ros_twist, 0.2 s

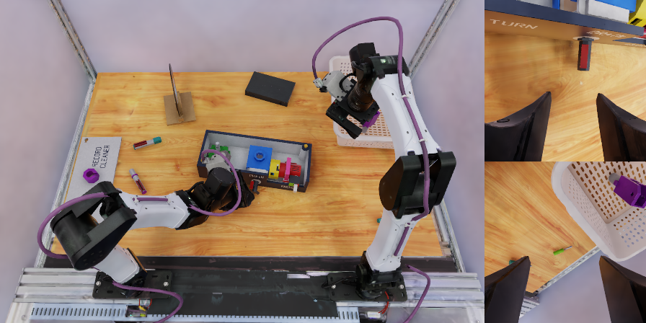R 391 -295 207, 25 -2 -97, 75 -62 21, 73. L 244 18 53, 62 -48 -62, -11 -84 54, 48. Camera -171 17 974, 50 1 -87, 1 -100 0

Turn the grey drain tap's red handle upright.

right_twist: {linear: {x: 0.000, y: 0.000, z: 0.000}, angular: {x: 0.00, y: 0.00, z: 0.00}}
right_gripper: {position: 0.073}
left_twist: {linear: {x: -0.002, y: -0.001, z: 0.000}, angular: {x: 0.00, y: 0.02, z: 0.02}}
left_gripper: {position: 0.048}
